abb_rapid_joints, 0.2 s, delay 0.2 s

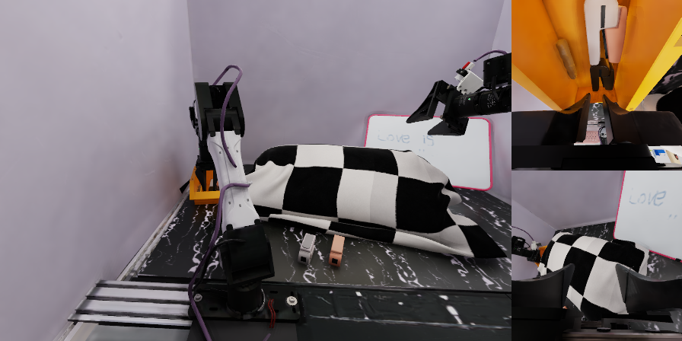R joints 13 74 61 -4 -9 23, 403 -175 272, 88 35 -31, 21 -89 -40, 86. L joints 21 134 118 -74 0 15, 391 467 52, 1 0 -100, 12 -99 0, 24. Camera -330 279 406, 93 5 -37, 5 -100 1
T_ROB_R: MoveAbsJ [12.5,74.5,60.7,-4.3,-9.3,23.5], vmax, fine, tool0;
T_ROB_R: g_MoveTo 86.4;
T_ROB_L: MoveAbsJ [21.0,134.0,118.3,-73.7,0.2,14.9], vmax, fine, tool0;
T_ROB_L: g_MoveTo 23.9;

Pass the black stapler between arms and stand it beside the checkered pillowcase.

T_ROB_L: MoveAbsJ [21.1,136.4,119.1,-73.1,0.1,13.9], vmax, fine, tool0;
T_ROB_L: g_MoveTo 24.1;
